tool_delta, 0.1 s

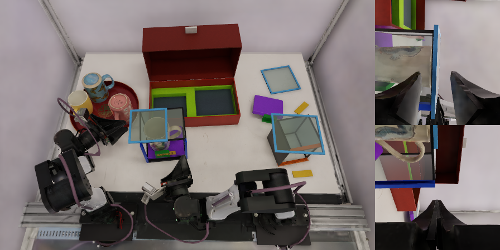R -30 817 324, -27 -1 96, 1 -100 0, 0. L -245 813 454, 70 7 71, 5 -100 6, 41. Camera 981, -1 87 49, 100 1 0

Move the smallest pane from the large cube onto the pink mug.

L502499517499501500501
